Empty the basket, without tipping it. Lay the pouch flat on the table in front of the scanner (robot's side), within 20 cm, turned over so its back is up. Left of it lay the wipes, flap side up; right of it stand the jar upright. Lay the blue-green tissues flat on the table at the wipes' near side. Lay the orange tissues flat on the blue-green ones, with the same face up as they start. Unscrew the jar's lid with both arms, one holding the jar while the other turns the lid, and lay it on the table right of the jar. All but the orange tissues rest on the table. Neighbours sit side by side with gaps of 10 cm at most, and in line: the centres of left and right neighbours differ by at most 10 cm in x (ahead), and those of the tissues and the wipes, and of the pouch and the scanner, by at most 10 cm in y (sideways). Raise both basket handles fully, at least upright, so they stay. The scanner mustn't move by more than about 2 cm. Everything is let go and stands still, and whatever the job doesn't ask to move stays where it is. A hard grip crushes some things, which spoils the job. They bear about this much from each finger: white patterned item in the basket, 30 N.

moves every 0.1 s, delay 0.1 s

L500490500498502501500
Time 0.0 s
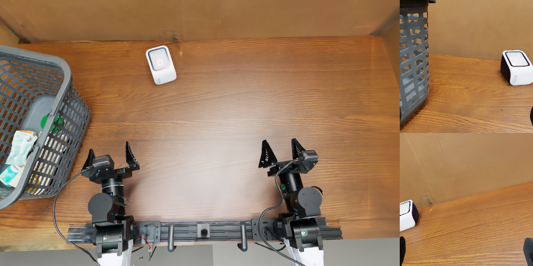C574 R562682293485503599594532513100 L435683288478505597597495522099

L501480499496504501500
L494454497491504502500
L488426495489504504500
L479411494487503505500
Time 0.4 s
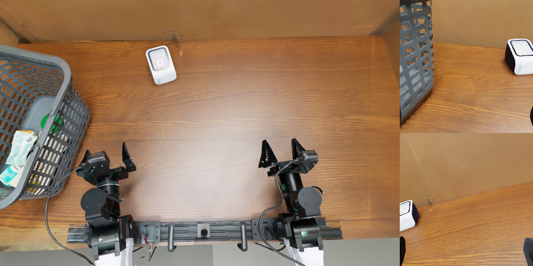C574 R562682293485503599594532513100 L432680287476519595597497525099

L475411495485504505500
L464419497484504504500
L456425499484504504500
L446436498484505503500
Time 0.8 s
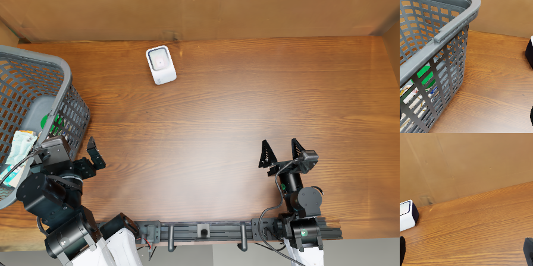C574 R562682293485503599594532513100 L417656282469544585594501534099

L440443497486506503500
L436450494488506502500
L435455491489506502500
L442462490492505502500
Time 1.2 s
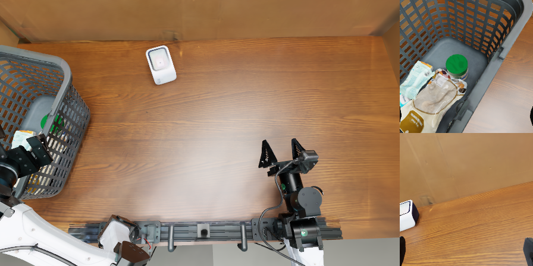C574 R562682293485503599594532513100 L394644279473566570593498538099

L450466490496505504500
L466475493499504503500
L478481496500503502500
L491485500502503503500
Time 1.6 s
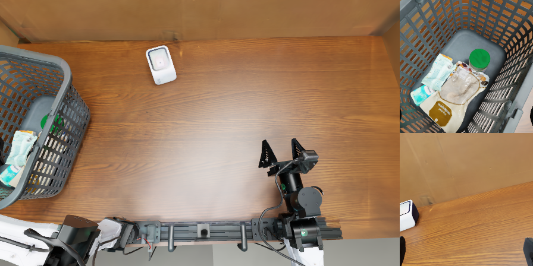C574 R562682293485503599594532513100 L378637274477574563592497538099

L496487502503503504500
L499489502503502504500
L499489502503502503500
L500490502503502503500
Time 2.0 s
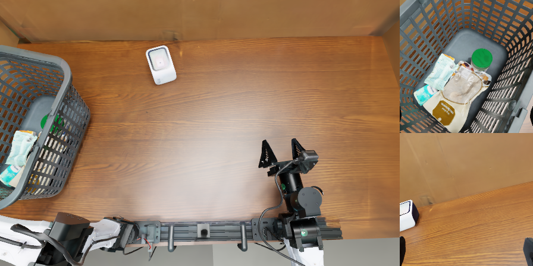C574 R562682293485503599594532513100 L377636274476574564593498537099

L499490502503502503500
L500493502502502502500
L500495501
hold
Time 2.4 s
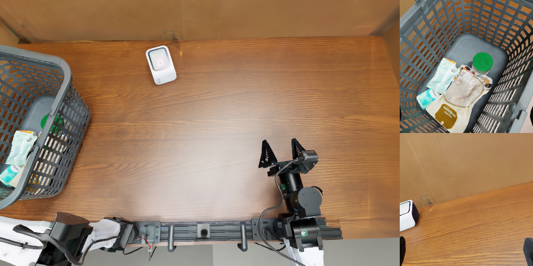C574 R562682293485503599594532513100 L376634275475572565593499536099

hold
hold
hold
hold
L495510500495501501484
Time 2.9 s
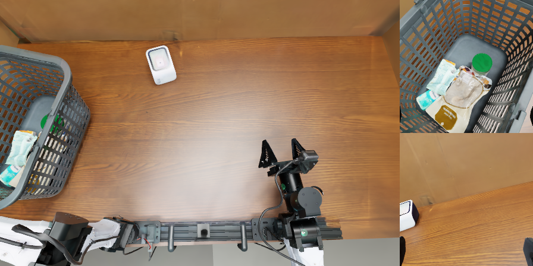C574 R562682293485503599594532513100 L376634275476571566594499535099

L490520499490502503484
L480543503480506504493
L473563506472510505500
L468580510467512504500
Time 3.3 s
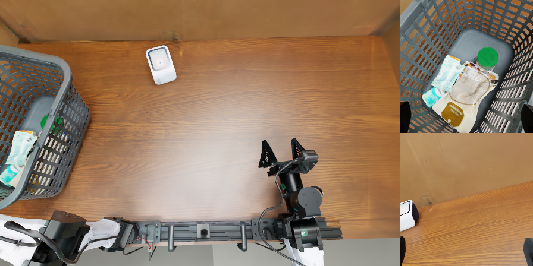C574 R562682293485503599594532513100 L373639276476576560595505531084

L466586509465513504500
L468585507464513505500
L469584506464514507500
L472583506466514507500
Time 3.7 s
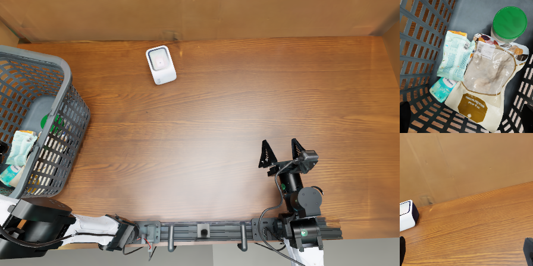C574 R562682293485503599594532513100 L362664282482591537598514513084

L474581505467514506500
L480570504472511505500
L484561503476510505500
L490543502483507504500
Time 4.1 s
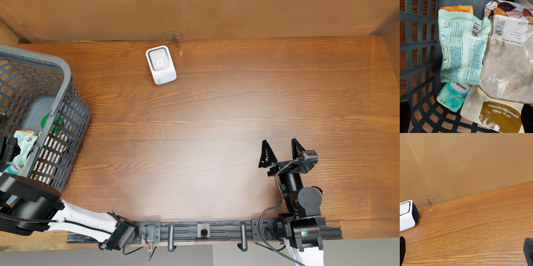C574 R562682293485503599594532513100 L354688286481597514598520494084

L495531501488505503500
L499519499491502502500
L501513497493501501500
L502511497494501500500
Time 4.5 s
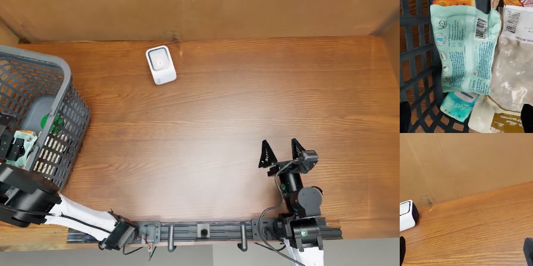C574 R562682293485503599594532513100 L352695288479598507597521488084

L502510498495500500500
L502509498496500500500
L502508498496500501500
L502507498496500500500
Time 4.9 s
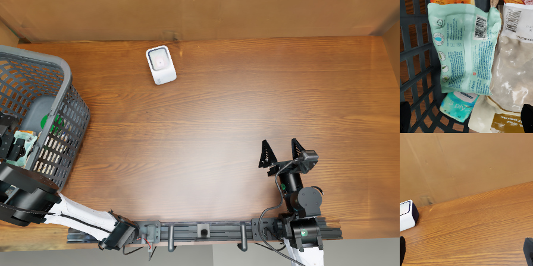C574 R562682293485503599594532513100 L352697288479598505597521487084

L502506499
L501504499
L501502499
hold
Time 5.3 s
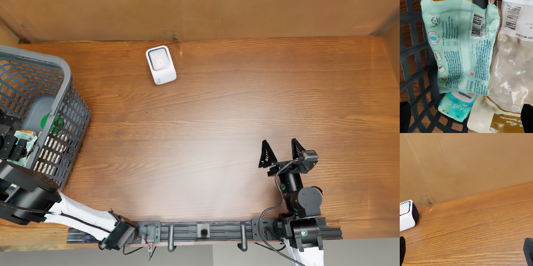C574 R562682293485503599594532513100 L352698287479598502597521486084

hold
hold
L499507499
L498514497500498501500
L494525497500497502500
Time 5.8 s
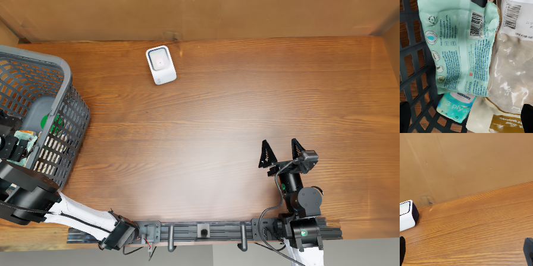C574 R562682293485503599594532513100 L352699287479598502597521486084

L492531495500497502500
L490531495500497502500
L491532496
L491529496
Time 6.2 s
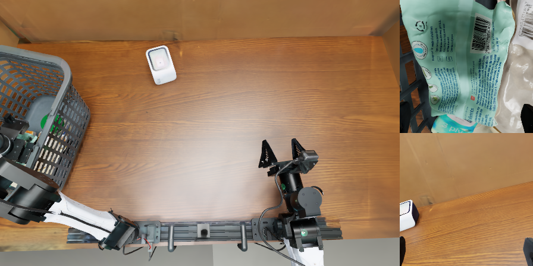C574 R562682293485503599594532513100 L350709288476597503596524486084

L490533495
L493533494499498498500
L495531492498498497500
L498530491497498496500
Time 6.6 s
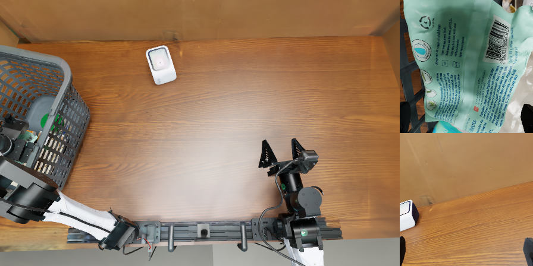C574 R562682293485503599594532513100 L347711289472596506595528488083

L500530490497498495500
L500530490497498495495
L500530490497498495495
L500530490497498495492
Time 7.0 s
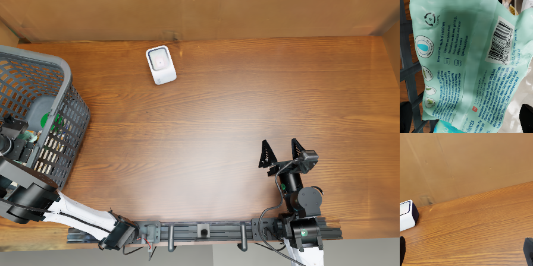C574 R562682293485503599594532513100 L347711290472596506595529488080

L501530490496498495492
L500529490496498495492
L500529490496498496492
L499529490496498496492
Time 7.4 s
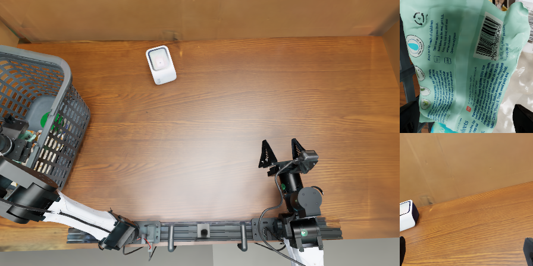C574 R562682293485503599594532513100 L347712290472596506595528488069

L499528489496498496492
L500528489496498495492
L499527489496498496492
L499527489496498496492
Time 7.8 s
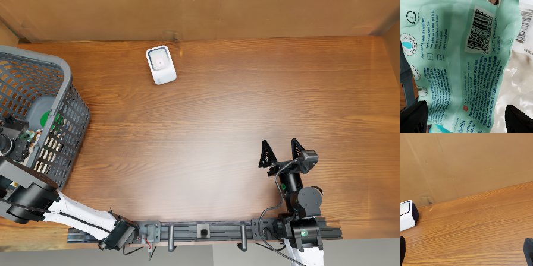C574 R562682293485503599594532513100 L347712290472596506595529488056

L500527489496498496492
L499526489496498496492
L499526489496498496492
L498525489496498496492
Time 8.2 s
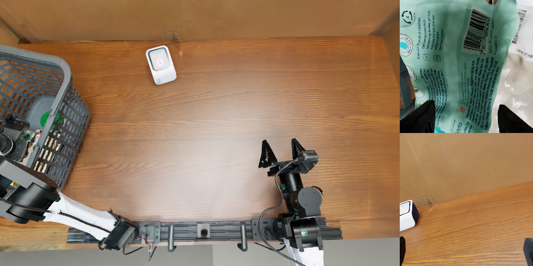C574 R562682293485503599594532513100 L347713290473596506595528488045

L498525489496498496492
L498524490496498496492
L498524489496498496493
L499523489496498496495
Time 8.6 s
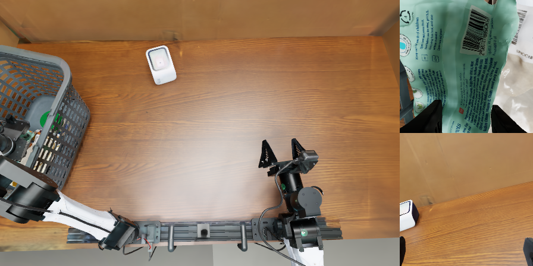C574 R562682293485503599594532513100 L347713290473596506595528488034

L499523490496498496500
L499523489496498496500
L498523489496498496500
L499523489496498496500
L499523489496498496500
L499523489496498496500
L498523489496498496500
L499523489496498496500
L499523489496498496500
L499523489496498496500
L499523490496498496500
L499523489496498496500
L502522489496497496500
L506523488496497496500
L512523488496497496500
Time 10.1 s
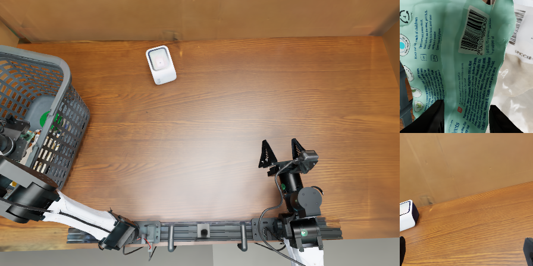C574 R562682293485503599594532513100 L347713290473596506595528488032

L517522487496497496500
L520522487496497495500
L522522486495498494500
L520522487495498493500
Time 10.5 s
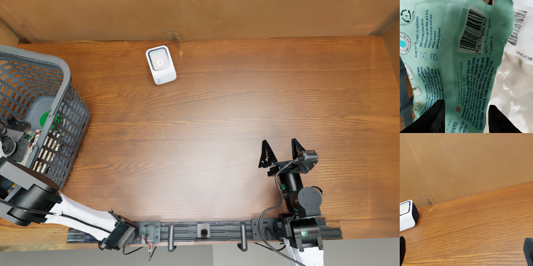C574 R562682293485503599594532513100 L348713289468594507594533489031

L518522488495498492500
L516522489495499492500
L516522489496499492500
L516522490496499492500
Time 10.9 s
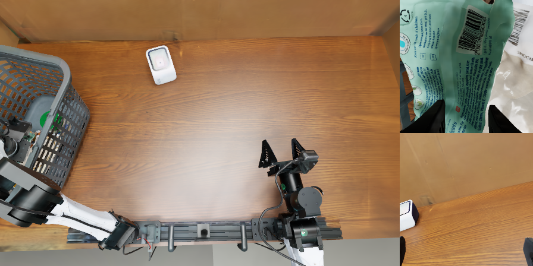C574 R562682293485503599594532513100 L348713289467594506594533489031

L516521490496499492500
L516521490496499491500
L516521490496499491500
L519521489496499492500
L522520488496499492500
L524519488496499491511
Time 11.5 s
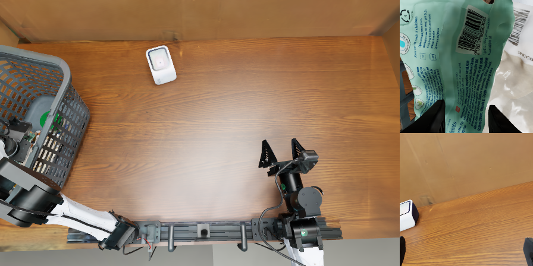C574 R562682293485503599594532513100 L349713289467594506594533490031

L525518489496499491511
L525516490496499491518
L523510492497499493513
L520509492498500494506
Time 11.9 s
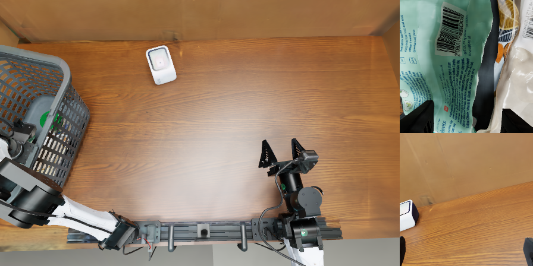C574 R562682293485503599594532513100 L352715287469595504594531490050

L518508492498500494500
L515508493498500494500
L514508493498500494500
L511505495498500494500
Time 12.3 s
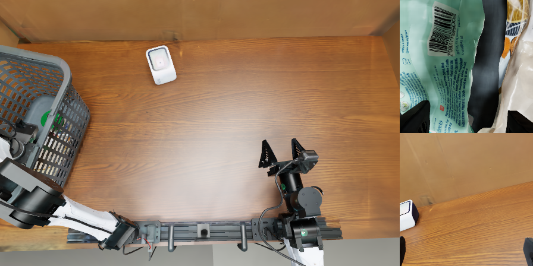C574 R562682293485503599594532513100 L353715287470595504595531490053

L509502497499500494500
L503497500499500495500
L497491504499500496500
L493486506500501497525
L490480507501502498525
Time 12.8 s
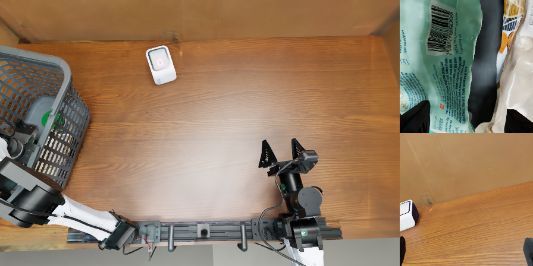C574 R562682293485503599594532513100 L354714286473596501596527489060

L486482507502504499512
L482488508503506499500
L482491508503506499500
L483491505503504500500
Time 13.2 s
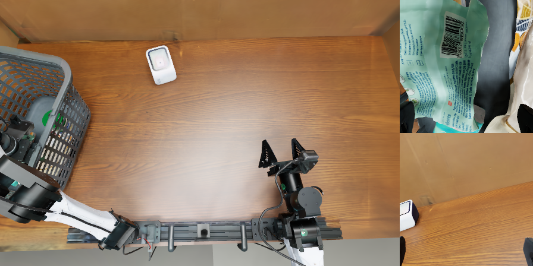C574 R562682293485503599594532513100 L351712288475597500596524485078

L487490503504502501500
L490490503504501501500
L492490503504501500500
L492491503503501501500
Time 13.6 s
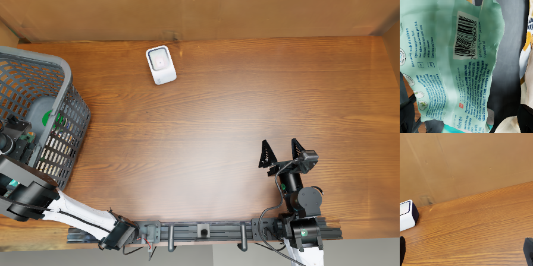C574 R562682293485503599594532513100 L349712288476597500596524484078

L493491503503501501500
L493492502503500501500
L495493502
L497495501
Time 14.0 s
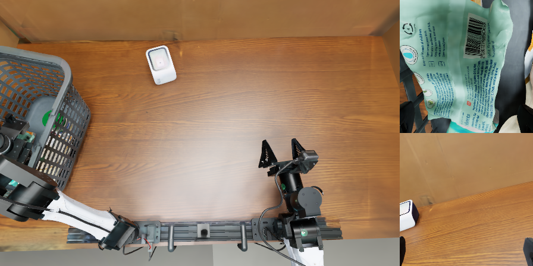C574 R562682293485503599594532513100 L348710289475597502596525484078

L499498501
hold
hold
hold
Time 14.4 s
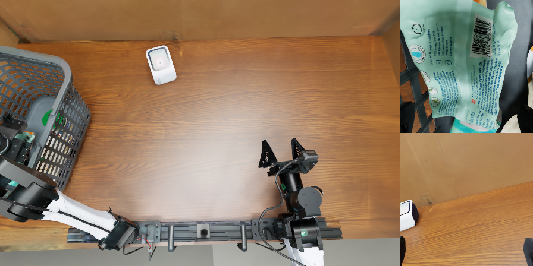C574 R562682293485503599594532513100 L347709289475597503596525484078

L499503498
L498507497500498500500
L497514497500497501500
L496520497500497501500
L501526495499497499500
L506530494498498498500
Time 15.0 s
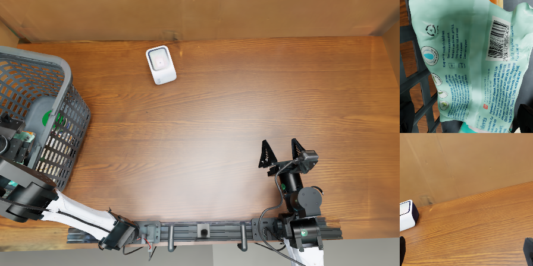C574 R562682293485503599594532513100 L345712289472596505595528485078

L507527494498498498500
L507522495498498498500
L506516495498498498500
L506512496498498499500
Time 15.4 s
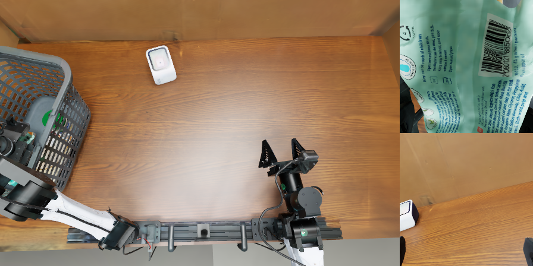C574 R562682293485503599594532513100 L345716289473596505595528485078

L506511495498498499495
L506511495498498499495
L506510495498498498492
L506510495498498498492
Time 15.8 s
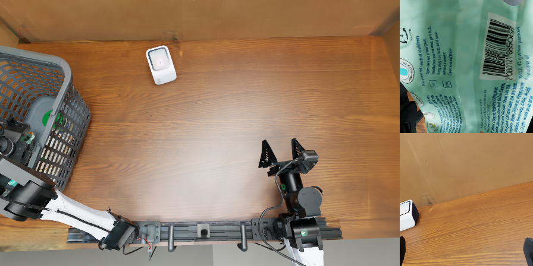C574 R562682293485503599594532513100 L345717289473596505595527486071

L505508496498498499492
L504506496498499499492
L504505497498499499492
L504505497498500499492
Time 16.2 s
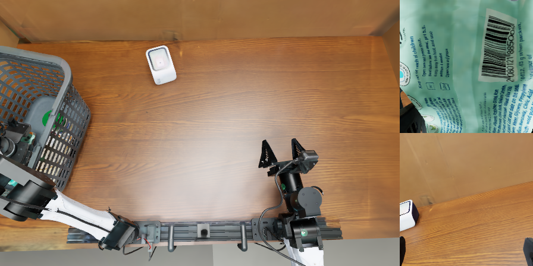C574 R562682293485503599594532513100 L345718289473596505595527487065

L504505497499500499495
L504504497499500499495
L504504498498500499506
L504504498
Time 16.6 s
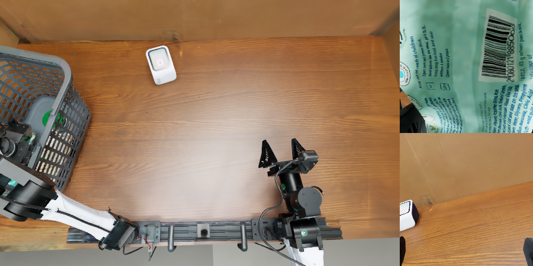C574 R562682293485503599594532513100 L345718289473596505595528487065

L504504497
L504504497
L504504497
L503504496
L503504496
L504504496
L503502497
L502500498
L500496499
L498492500
L498485501
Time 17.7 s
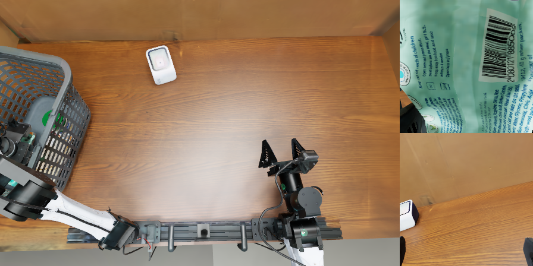C574 R562682293485503599594532513100 L346718288473596504595527487065

L496479503501500501500
L494468505502500503500
R499500500500499501500 L493457506503500504500
R492495500498495505500 L495440509505502505500
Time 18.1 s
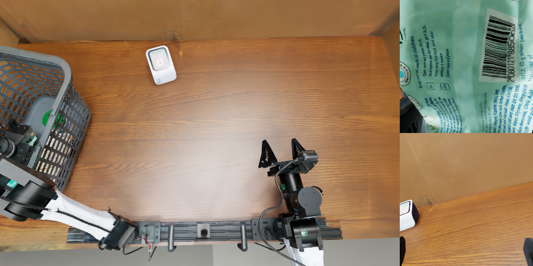C574 R562682293485503599594532513100 L349715286479598499597520486065

R485490500496492509500 L499427511508503506500
R470475500492484516500 L510415520516509509500
R458455499492478521500 L522406529524514511500
R448446500489474525500 L534398536530520513500
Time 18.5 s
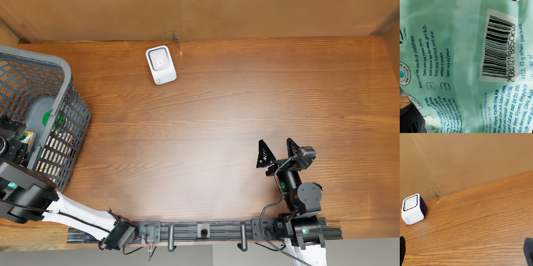C574 R558682294477510597590541517100 L351703287479598503597521486065

R444447501486473526500 L544402537531523513500
R443451503483473526500 L549412535531525512500
R443454504481473526500 L551417533531525512500
R442458505479474525500 L555419531531525512500
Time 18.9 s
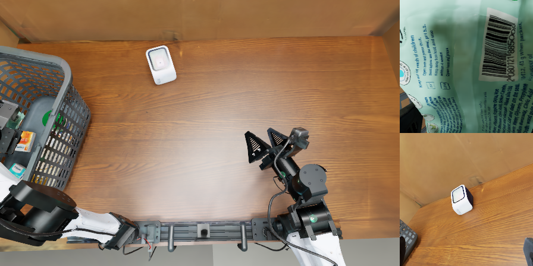C574 R541667296450516585571564530100 L362677296470589535589539477065

R441460506477474523500 L559419529531526512500
R441463506476474522500 L565421526532526511500
R441466507475475521500 L569425524532527511500
R439472506473475519500 L575433521531528510500
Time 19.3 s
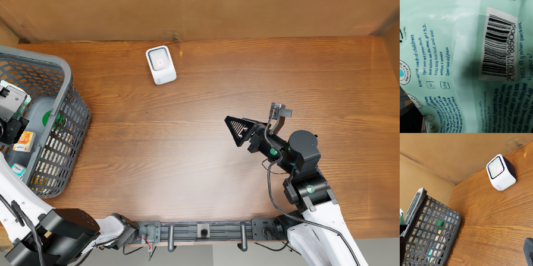C574 R524658302428523565548584524100 L377656305471570566578557474065

R439473506472476518500 L580439518531529509500
R439479506471476516500 L583452514529530507500
R439484505470477515500 L584463510528531505500
R439490504468477513500 L584483506526532504500
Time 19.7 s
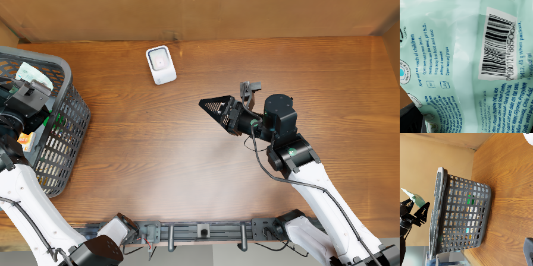C574 R505654307412525539530595506100 L398642313486542590562574475065

R440494502468477512500 L584499504524533504500
R441499501468477510500 L580519501520532503500
R442504499468478508500 L575531499517532504500
R449504498473481506500 L566539497515529504500
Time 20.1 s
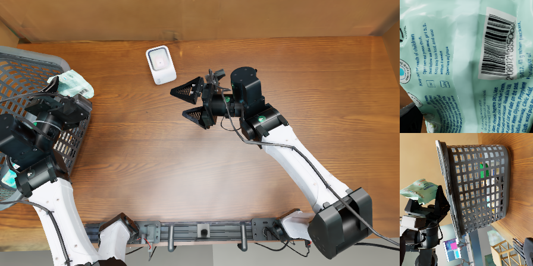C574 R485656311404525511522595478100 L422647317514517598549584478065

R457504498478483504500 L560541496514527505500
R470500498485488503500 L549535496511522505500
R478498498491491503500 L539533497508518504500
R487495497496494503500 L527518498507512504500
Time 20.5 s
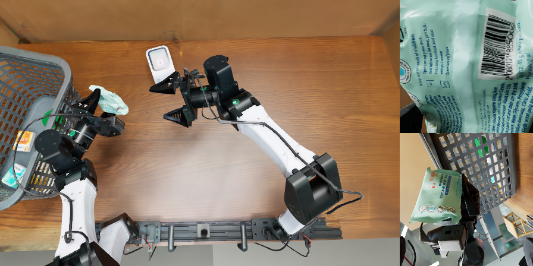C574 R473661313403522492524588460100 L440664318539503592538591481065

R491493497498496502500 L519508499506509503500
R493492497500496502500 L512498499506506503500
R493491497501497502500 L508494499504504503500
R494493497501497502500 L506492498503503502500
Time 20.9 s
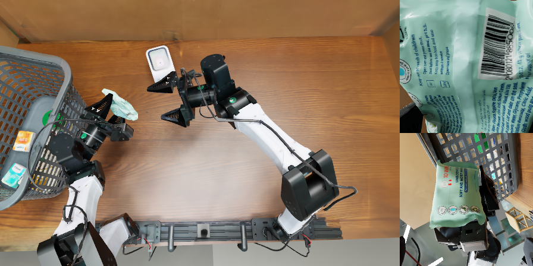C574 R472661313403522490524588458100 L443668318544501590536592482065

R494495497500497502500 L506490498504503502500
R495495498 L505490498504503502500
R497497499 L505490499504503502500
R499497499 L505491499503502502500
